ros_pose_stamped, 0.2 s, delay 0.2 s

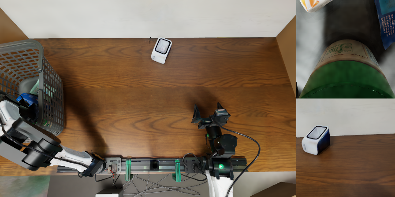R 242 -236 181, 99 9 -7, 9 -100 -3, 97. L 207 537 93, 6 7 -100, 77 -64 0, 87. Camera 19 18 871, 35 0 -94, -1 -100 0
right_pose: {position: {x: 0.2416, y: -0.2361, z: 0.1806}, orientation: {x: -0.731, y: -0.025, z: -0.681, w: 0.042}}
right_gripper: {position: 0.0974}
left_pose: {position: {x: 0.2073, y: 0.5370, z: 0.0927}, orientation: {x: -0.904, y: -0.425, z: -0.042, w: 0.018}}
left_gripper: {position: 0.0869}

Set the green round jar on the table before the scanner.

right_pose: {position: {x: 0.2416, y: -0.2362, z: 0.1807}, orientation: {x: -0.731, y: -0.025, z: -0.681, w: 0.042}}
left_pose: {position: {x: 0.2065, y: 0.5366, z: 0.0796}, orientation: {x: -0.905, y: -0.425, z: -0.034, w: 0.013}}
left_gripper: {position: 0.0863}
